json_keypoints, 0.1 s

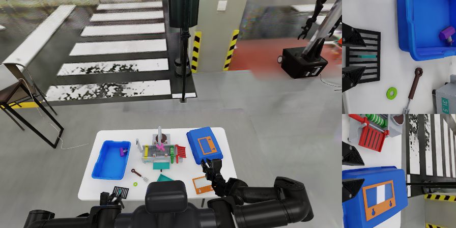R 377 -264 237, 83 10 -54, 8 -100 -6, 22. L 241 355 43, 69 -14 -71, -19 -98 1, 33. Camera -77 -35 1304, 64 -1 -77, -5 -100 -2
{"right": {"points": [277.1, -276.0, 301.6, 375.6, -243.5, 237.8, 378.9, -285.1, 235.3]}, "left": {"points": [157.8, 371.8, 127.5, 235.8, 328.9, 42.8, 245.9, 380.7, 42.2]}}

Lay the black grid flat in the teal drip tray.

{"right": {"points": [277.0, -275.8, 301.4, 375.6, -243.4, 237.7, 378.9, -284.9, 235.2]}, "left": {"points": [167.5, 370.5, 119.6, 245.9, 328.1, 35.2, 255.7, 378.5, 34.7]}}
